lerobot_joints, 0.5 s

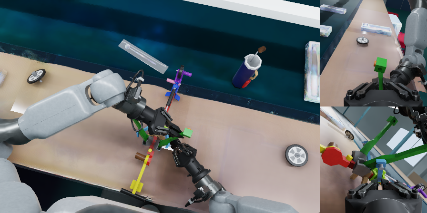R joints -25 35 -84 102 -6 12 50, 330 -12 71, 63 77 -11, 62 -42 66, 10. L joints 27 -46 22 -110 -33 38 52, 316 -55 188, -14 -83 -53, -97 2 23, 10. Camera 136 -28 1060, 28 7 -96, 24 -97 0
{"right_j1.pos": -24.8, "right_j2.pos": 35.0, "right_j3.pos": -84.5, "right_j4.pos": 102.0, "right_j5.pos": -5.7, "right_j6.pos": 12.2, "right_j7.pos": 50.3, "right_grip.pos": 12, "left_j1.pos": 27.1, "left_j2.pos": -45.6, "left_j3.pos": 22.2, "left_j4.pos": -109.9, "left_j5.pos": -33.0, "left_j6.pos": 37.9, "left_j7.pos": 51.9, "left_grip.pos": 11}

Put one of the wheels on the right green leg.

{"right_j1.pos": -25.6, "right_j2.pos": 32.6, "right_j3.pos": -85.4, "right_j4.pos": 102.8, "right_j5.pos": -7.6, "right_j6.pos": 13.1, "right_j7.pos": 51.6, "right_grip.pos": 20, "left_j1.pos": 27.1, "left_j2.pos": -45.6, "left_j3.pos": 22.2, "left_j4.pos": -109.9, "left_j5.pos": -33.0, "left_j6.pos": 37.9, "left_j7.pos": 51.9, "left_grip.pos": 0}
